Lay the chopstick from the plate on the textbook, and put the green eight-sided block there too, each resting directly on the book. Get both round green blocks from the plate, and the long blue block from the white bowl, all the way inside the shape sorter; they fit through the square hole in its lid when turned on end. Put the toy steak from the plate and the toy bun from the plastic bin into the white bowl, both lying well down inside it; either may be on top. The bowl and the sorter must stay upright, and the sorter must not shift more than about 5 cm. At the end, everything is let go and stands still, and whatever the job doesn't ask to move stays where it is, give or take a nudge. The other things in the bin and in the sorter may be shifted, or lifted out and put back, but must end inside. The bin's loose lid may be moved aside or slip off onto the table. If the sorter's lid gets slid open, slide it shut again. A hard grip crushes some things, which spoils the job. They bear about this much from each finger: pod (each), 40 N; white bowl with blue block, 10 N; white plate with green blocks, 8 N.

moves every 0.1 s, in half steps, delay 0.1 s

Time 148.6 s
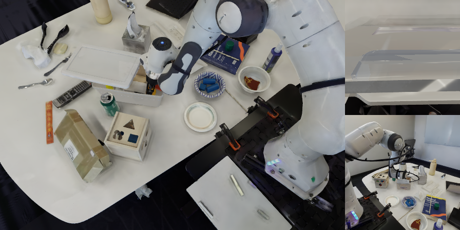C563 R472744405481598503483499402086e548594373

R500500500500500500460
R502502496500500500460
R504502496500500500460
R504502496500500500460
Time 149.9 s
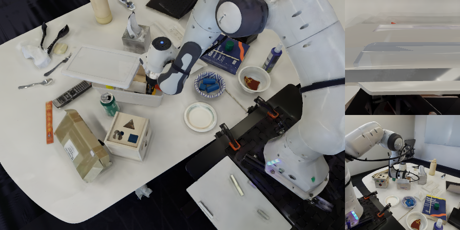C563 R472743405481598503483499401072e548594372

R509444483499492488490
R519438489499488476490
R528438494498484464490
R528440496496484462490
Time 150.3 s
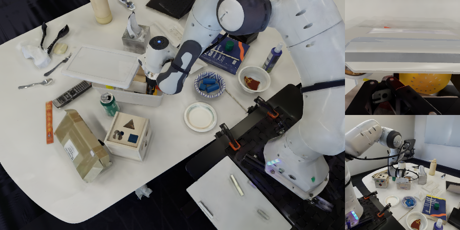C563 R474741402488599501487500401072e547590371

R522448501498486466490
R516458507498490474490
R515468509499492478490
R517474511499494480490
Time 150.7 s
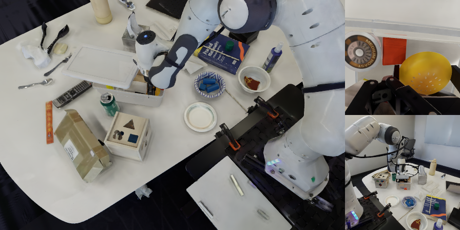C563 R478736401505600499494500400072e546585368

R517476513499496480490
R519474515499496480490
R511476515501498486490
R503476516502498492490
